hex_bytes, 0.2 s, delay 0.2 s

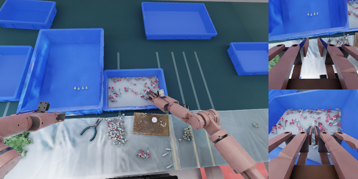R 132 709 321, -38 67 64, 92 20 33, 7. L -269 565 151, 1 93 37, 100 0 -3, 25. Camera 755, 6 90 43, 100 -6 0

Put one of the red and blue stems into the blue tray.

7FB803801800800800C11800800800800800800ADA
